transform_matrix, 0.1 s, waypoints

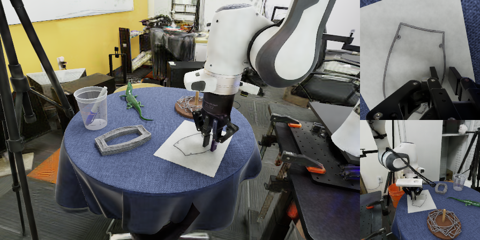R 407 71 18, 1 0 -100, -86 52 -1, 23. Camera 413 556 378, 15 -84 -52, -98 -21 6
matrix: -0.518 -0.855 0.010 0.407 -0.855 0.518 0.005 0.071 -0.009 -0.006 -1.000 0.018; gripper: 0.023

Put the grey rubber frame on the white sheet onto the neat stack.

matrix: -0.522 -0.853 0.002 0.401 -0.853 0.522 0.002 0.070 -0.002 -0.001 -1.000 0.047
